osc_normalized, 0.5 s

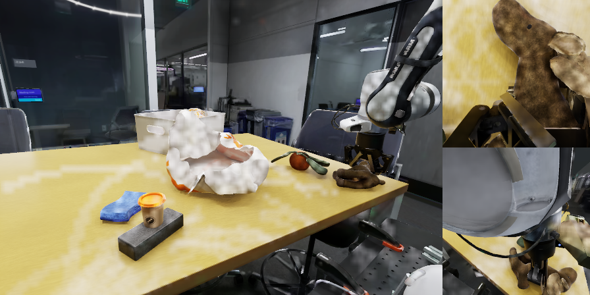R 308 -277 23, 3 -19 -98, -100 2 -3, 56. Camera 29 545 296, 78 -57 -26, -59 -81 4

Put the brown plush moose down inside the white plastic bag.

[-0.009, 0.006, 0.202, 0.003, 0.000, 0.001, 0.61]
